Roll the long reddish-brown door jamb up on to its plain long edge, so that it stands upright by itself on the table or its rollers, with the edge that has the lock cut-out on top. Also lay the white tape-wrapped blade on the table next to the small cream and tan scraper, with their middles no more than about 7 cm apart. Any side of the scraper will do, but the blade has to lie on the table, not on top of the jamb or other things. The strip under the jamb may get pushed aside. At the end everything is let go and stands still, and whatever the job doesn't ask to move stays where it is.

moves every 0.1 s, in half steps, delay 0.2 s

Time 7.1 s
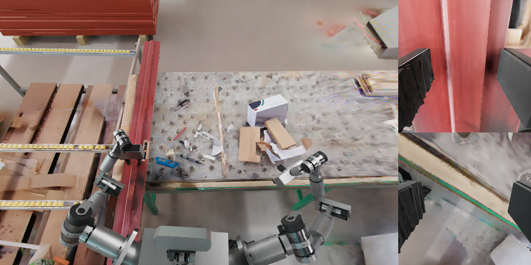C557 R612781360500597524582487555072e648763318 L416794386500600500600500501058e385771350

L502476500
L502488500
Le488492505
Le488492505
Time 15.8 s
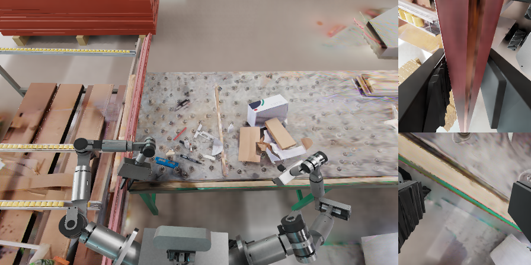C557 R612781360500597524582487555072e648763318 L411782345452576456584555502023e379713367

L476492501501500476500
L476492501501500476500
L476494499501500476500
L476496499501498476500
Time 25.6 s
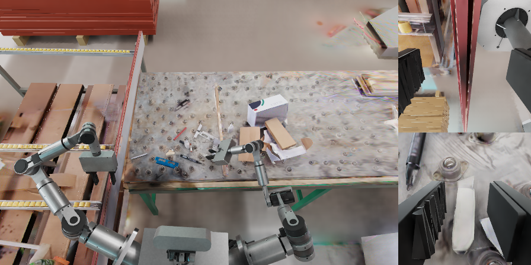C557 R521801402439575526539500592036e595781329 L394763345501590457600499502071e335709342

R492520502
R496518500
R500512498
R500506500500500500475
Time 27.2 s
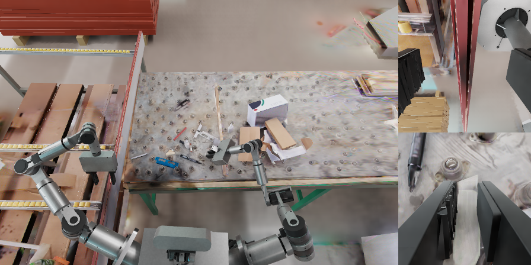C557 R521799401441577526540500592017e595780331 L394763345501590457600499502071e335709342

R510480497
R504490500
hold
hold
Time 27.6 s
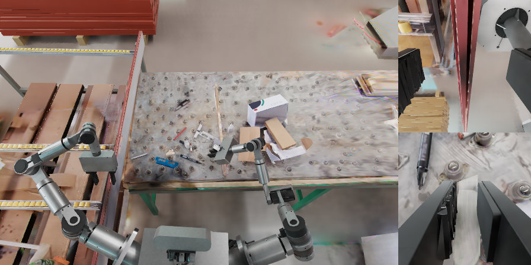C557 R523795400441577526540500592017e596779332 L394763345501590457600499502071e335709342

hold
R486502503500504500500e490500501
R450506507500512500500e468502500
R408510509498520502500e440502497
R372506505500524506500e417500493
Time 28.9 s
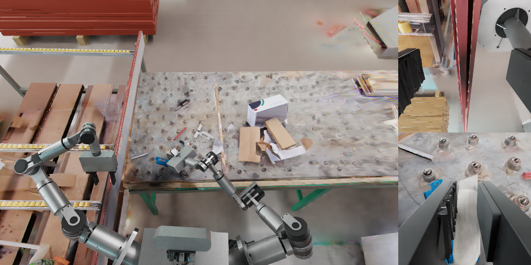C557 R464787395443563553568500573017e561777325 L394763345501590457600499502071e335709342

hold
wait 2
R492502506
R483504515502500502500
R481504519
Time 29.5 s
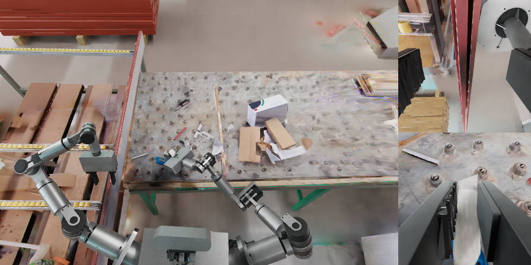C557 R462787395443562554568500573017e559776324 L394763345501590457600499502071e335709342

R487504513e505486520
R487504511e505486522
R485508517502500502500
R483510517
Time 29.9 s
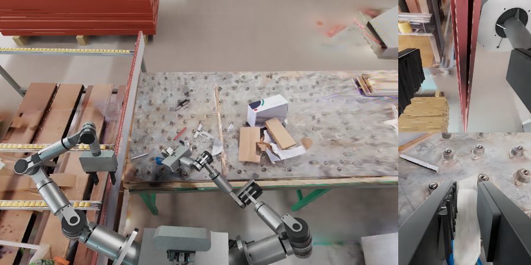C557 R458787398442561554568500573017e558774327 L394763345501590457600499502071e335709342

R487510513
R487510513
R483512515502500502500
R483514515
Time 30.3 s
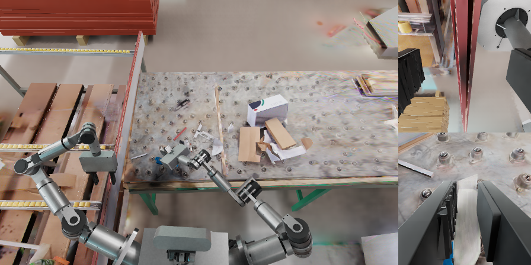C557 R455790402442560555569501573017e557772328 L394763345501590457600499502071e335709342

R487514513e497488510
R487514513e497488512
R485516513502500500500
R485518515
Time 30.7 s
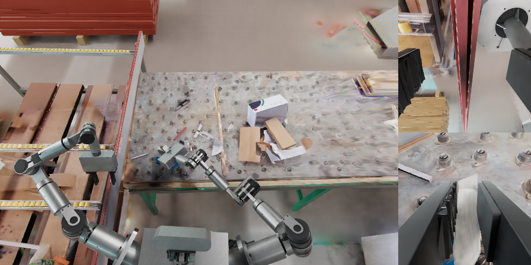C557 R452792405441559555568501573017e556770329 L394763345501590457600499502071e335709342

R485518513502500502500
R490510509
R494516504
R492522506
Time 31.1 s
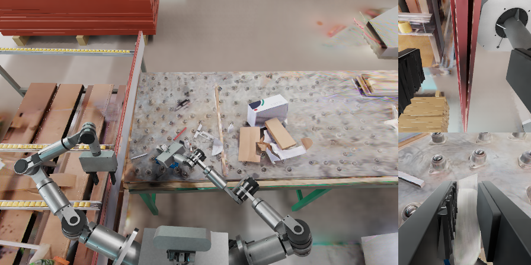C557 R449796409441557556569500572017e554768330 L394763345501590457600499502071e335709342

R494522502
R498520500
R500520500
R500518500
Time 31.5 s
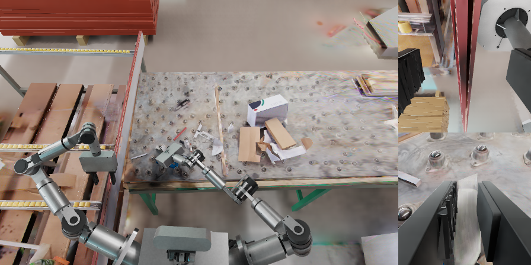C557 R447799410440556557569500572017e553767329 L394763345501590457600499502071e335709342

R500516500
R502514500
R502510498500500498514
R502504498500500498511
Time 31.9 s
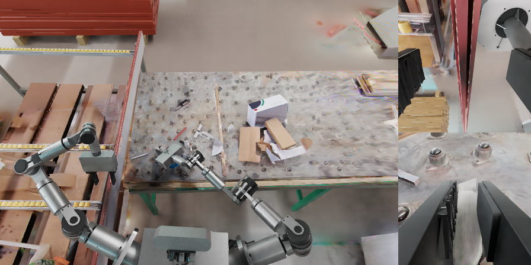C557 R447801410440556557569500573017e553768329 L394763345501590457600499502071e335709342

hold
hold
hold
hold
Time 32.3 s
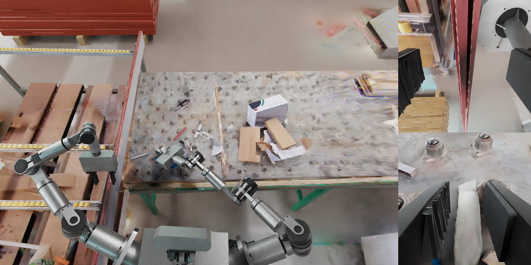C557 R447803410441557557569500573029e553768329 L394763345501590457600499502071e335709342

R502490498
R506478496
R506476496
R508478494500500502540
R511478489500500500540
R513480489500500500517
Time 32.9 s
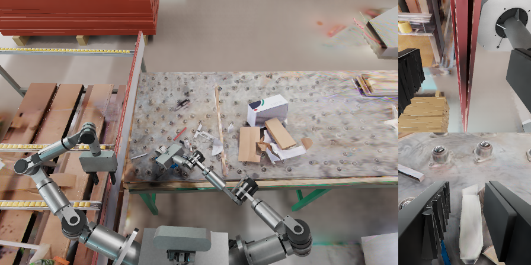C557 R448799408440557556568499573042e554769329 L394763345501590457600499502071e335709342

R512478491
R513480489
R513478489
R512482491
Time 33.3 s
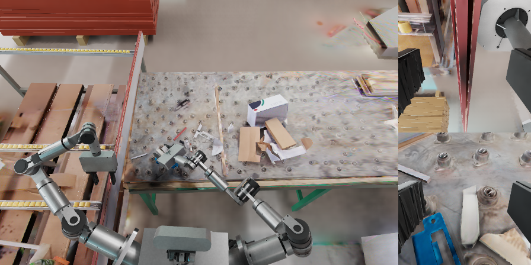C557 R450794405440557556568500573071e556770329 L394763345501590457600499502071e335709342

R506490496
hold
hold
hold
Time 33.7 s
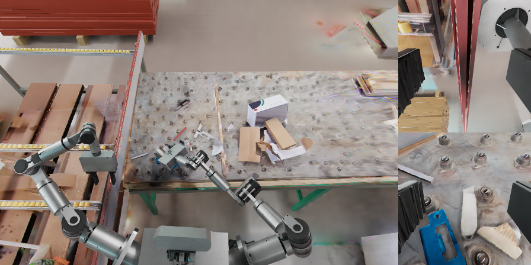C557 R452791404440557556568500573071e557771329 L394763345501590457600499502071e335709342

hold
hold
hold
hold
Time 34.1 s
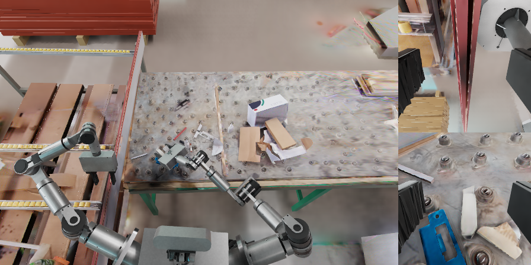C557 R452791404440557556568500573071e557771329 L394763345501590457600499502071e335709342

hold
hold
hold
hold
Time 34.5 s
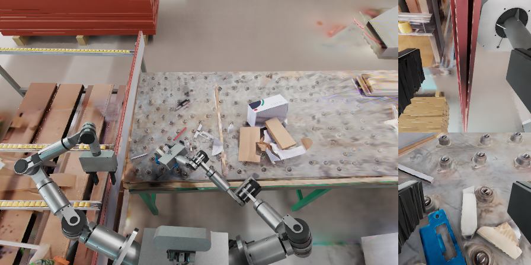C557 R452791404440557556568500573071e557771329 L394763345501590457600499502071e335709342

hold
hold
hold
hold
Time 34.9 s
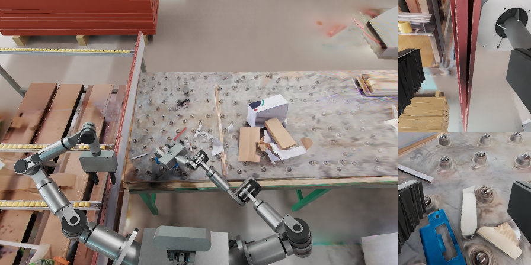C557 R452791404440557556568500573071e557771329 L394763345501590457600499502071e335709342

done
